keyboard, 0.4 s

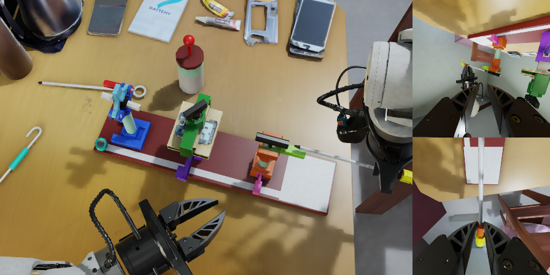R 299 678 244, 22 97 -10, 28 3 96, 12. L 14 675 175, 85 7 53, -53 15 83, 29. Camera 834, 0 91 41, 100 0 0

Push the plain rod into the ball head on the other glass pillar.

R> x12 L> x1
